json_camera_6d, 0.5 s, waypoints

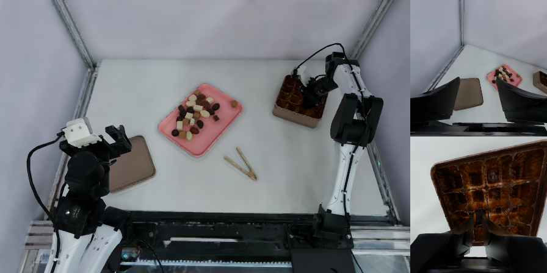R 393 -129 1115, -46 25 86, 52 -70 48, 14. L -274 -11 764, -20 -81 56, 95 -30 -8, 90. Camera 946, -1 -51 -86
{"right": {"position": [0.393, -0.129, 1.115], "rotation": [-0.722, -0.665, -0.191, 0.522, -0.704, 0.482], "gripper": 0.014}, "left": {"position": [-0.274, -0.011, 0.764], "rotation": [-0.234, -0.512, -0.826, 0.951, -0.298, -0.084], "gripper": 0.090}}

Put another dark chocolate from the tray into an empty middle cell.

{"right": {"position": [0.394, -0.135, 1.111], "rotation": [-0.724, -0.658, -0.209, 0.521, -0.719, 0.460], "gripper": 0.029}, "left": {"position": [-0.275, -0.011, 0.764], "rotation": [-0.234, -0.512, -0.827, 0.951, -0.298, -0.085], "gripper": 0.090}}
